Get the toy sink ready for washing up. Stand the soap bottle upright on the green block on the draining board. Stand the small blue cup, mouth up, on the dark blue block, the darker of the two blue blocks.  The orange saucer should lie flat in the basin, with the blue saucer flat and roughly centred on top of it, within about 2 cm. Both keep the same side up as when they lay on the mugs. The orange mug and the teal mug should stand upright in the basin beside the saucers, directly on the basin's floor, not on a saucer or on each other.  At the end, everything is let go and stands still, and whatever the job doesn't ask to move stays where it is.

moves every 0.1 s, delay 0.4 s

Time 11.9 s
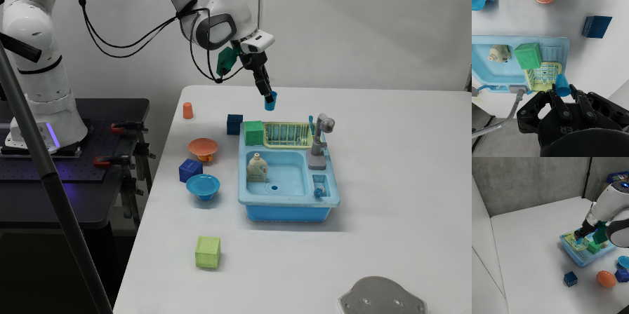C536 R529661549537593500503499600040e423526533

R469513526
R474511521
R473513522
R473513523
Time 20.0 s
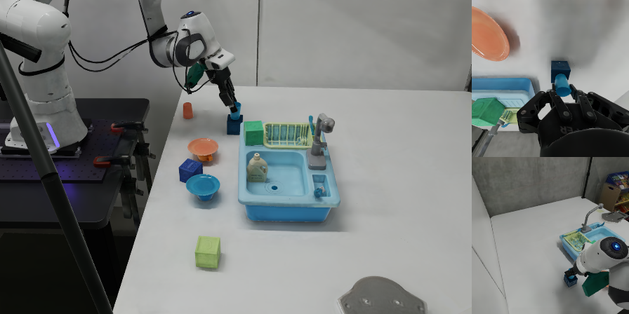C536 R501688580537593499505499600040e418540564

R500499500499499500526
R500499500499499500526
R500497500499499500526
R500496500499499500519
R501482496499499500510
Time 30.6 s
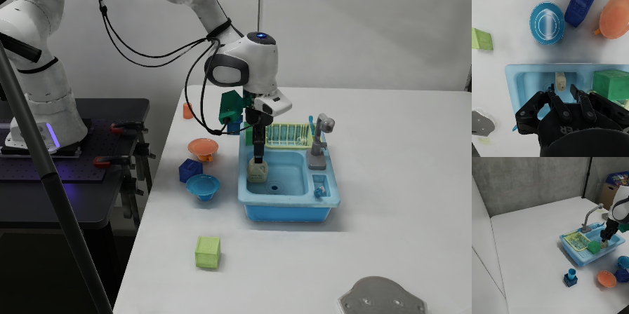C536 R518681499500600500505500600045e434534509

R498500500
hold
hold
hold
hold
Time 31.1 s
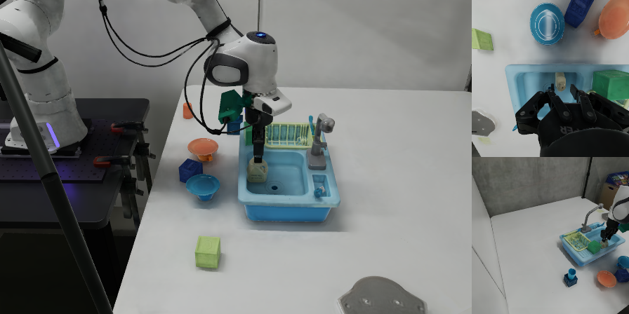C536 R517680499500600500505500600045e434534509

R499500500500500500460
R499500500500500500460
R500500500500500500460
R500500500500500500467
R500500500500500500477
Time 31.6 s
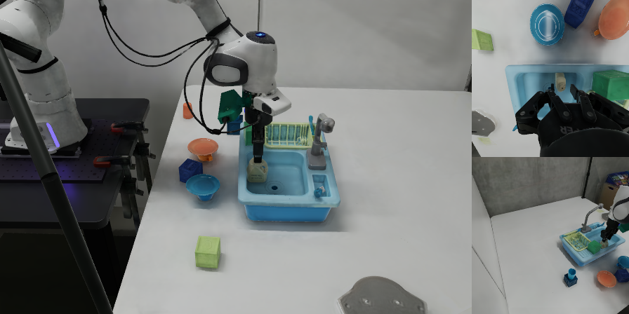C536 R517680499500600500505500600043e434534509

R500500500500500500485
R500500500500500500485
R500500500500500500485
hold
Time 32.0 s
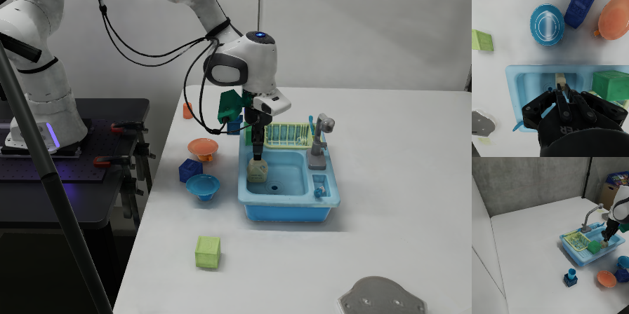C536 R517680499500600500505500600015e434534509

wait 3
R500491500
R500481500
R503461502
R504445503
R515433511
R525428518
R523429529
R518432536
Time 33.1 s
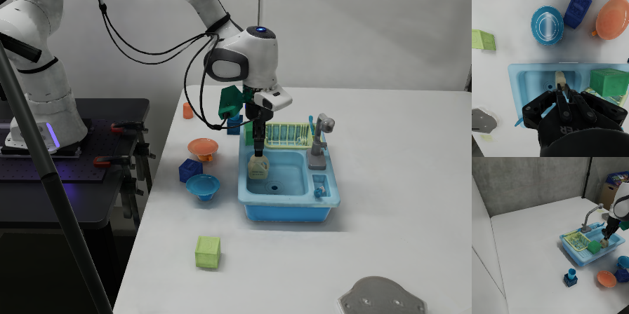C536 R518675499500600500505499600015e431531510

R505449540
R494463541
R488476537498502501490
R486485529498502501490
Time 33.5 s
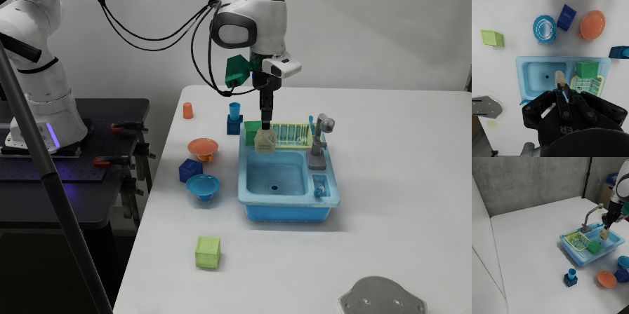C536 R523654503501600501503499600015e423524512

R486495524498502501490
R488501519498502501490
R490505516497502501490
R492506513497502501490
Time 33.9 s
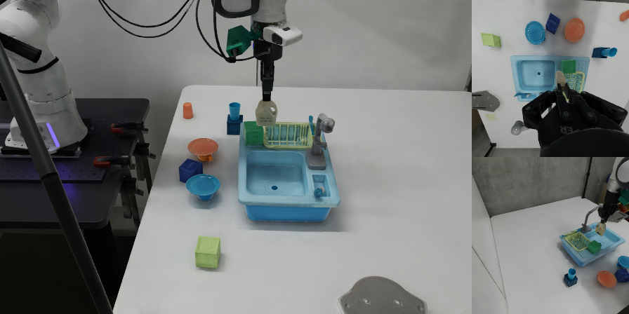C536 R522641516501600502503498600015e417519515

R495505511497502500490
R497504509497502499490
R498503507497502499490
R499503507497501498490
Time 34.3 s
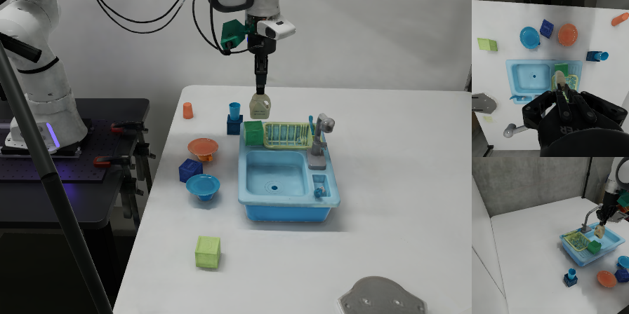C536 R519641522499600503503497600015e414518517

R500503507497501498490
R501502506497501498490
R503502504497501498490
R504501501497501497490
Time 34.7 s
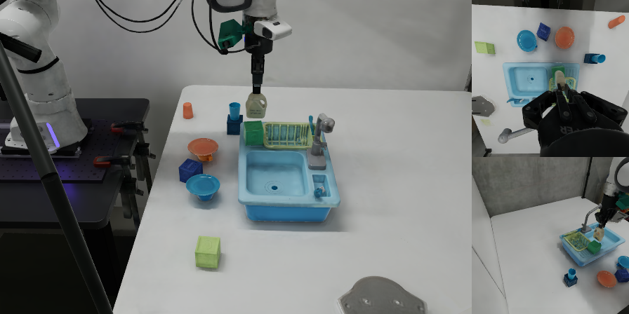C536 R516642526498600503504498600015e414518518

R505501499497502497490
R505501499497502497490
R505501499497502497490
R504501499498501498490
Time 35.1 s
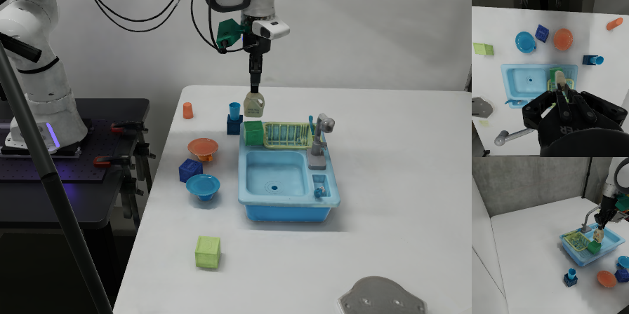C536 R515643528497600503504497600015e413518518

R503501500
R502500499
hold
hold
